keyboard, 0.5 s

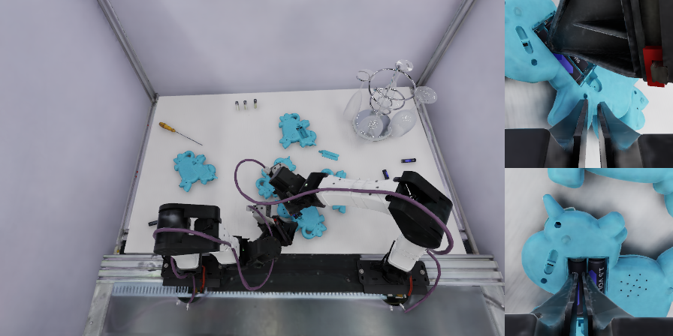R 70 894 347, -22 91 35, 83 -2 55, 4. L 72 887 285, 55 29 79, 70 -67 -24, 8. Camera 934, -6 87 49, 100 6 0

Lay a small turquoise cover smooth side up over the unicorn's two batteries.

R> a24 r62 w16 i3 e3 j9 x1 L> d15 r36 w2 q1 l7
